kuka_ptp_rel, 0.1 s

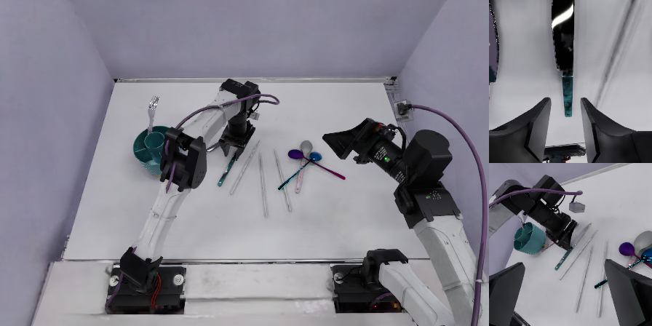R joints 3 45 41 -6 -28 32, 284 -193 287, 84 52 -16, 33 -73 -60, 90. L joints -30 150 141 -84 0 -6, 391 75 40, -4 2 -100, -40 -91 0, 36. Camera -110 43 857, 50 -1 -87, -1 -100 0

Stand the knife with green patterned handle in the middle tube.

L: PTP_REL {A1 -0.08, A2 -0.18, A3 -0.60, A4 0.78, A5 -0.20, A6 -0.02}
L: GRIP(35.7)
